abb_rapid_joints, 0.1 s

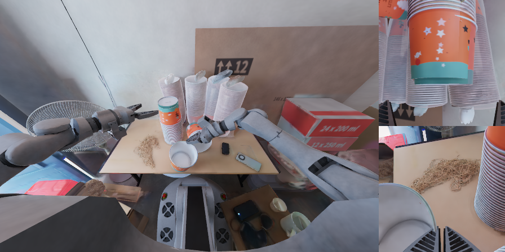R joints -48 -42 -35 -114 20 -48 50, 321 43 188, 13 75 -65, 97 -23 -8, 4. L joints 115 54 -39 -133 120 -23 14, 383 258 392, 84 -48 -26, 50 87 1, 119. Base. Camera -110 22 708, 74 2 -67, 1 -100 -1
T_ROB_R: MoveAbsJ [-48.3,-41.9,-34.9,-114.3,20.3,-47.8,49.9], vmax, fine, tool0;
T_ROB_R: g_MoveTo 3.9;
T_ROB_L: MoveAbsJ [114.7,54.3,-39.2,-133.0,120.0,-23.2,14.4], vmax, fine, tool0;
T_ROB_L: g_MoveTo 119.1;
Set_base [0.0,0.0,0.0];

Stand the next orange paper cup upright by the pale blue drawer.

T_ROB_R: MoveAbsJ [-38.3,-36.6,-43.6,-106.5,16.5,-51.1,53.9], vmax, fine, tool0;
T_ROB_R: g_MoveTo 1.2;
T_ROB_L: g_MoveTo 120.0;
